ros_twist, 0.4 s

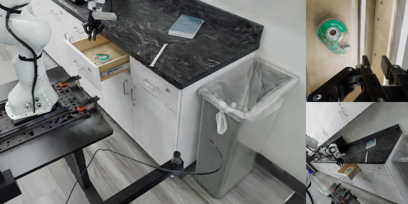R 416 342 4, -29 1 -96, -96 -6 29, 26. Camera -127 -1060 762, 43 63 -65, 82 -57 0

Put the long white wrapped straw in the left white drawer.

twist: {linear: {x: 0.103, y: -0.180, z: 0.116}, angular: {x: -0.13, y: -0.17, z: -0.58}}
gripper: {position: 0.044}
